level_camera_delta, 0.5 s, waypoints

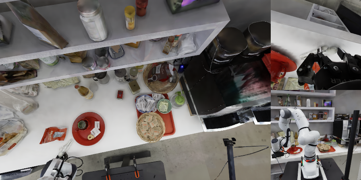R -555 1195 -198, -20 89 41, -90 0 -44, 54. Camera 1209, 1 97 25, 100 -1 0

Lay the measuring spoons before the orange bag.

R502499498500500500513
